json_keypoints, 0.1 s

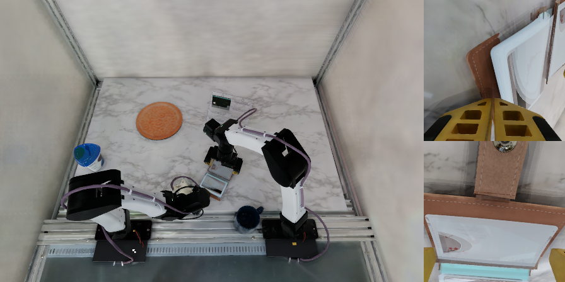R 242 -63 26, -13 5 -99, -34 -94 0, 91. L 132 1 13, 51 -47 -72, 53 -49 69, 0. Camera -173 -10 954, 51 -1 -86, -1 -100 1
{"right": {"points": [257.0, -68.7, 145.2, 261.0, -10.4, 26.5, 222.9, -115.1, 26.1]}, "left": {"points": [70.6, 57.6, 99.1, 137.2, -3.6, 19.6, 126.6, 6.2, 5.7]}}

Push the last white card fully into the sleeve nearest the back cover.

{"right": {"points": [244.0, -56.5, 159.0, 224.5, -0.9, 41.8, 229.1, -107.0, 38.8]}}
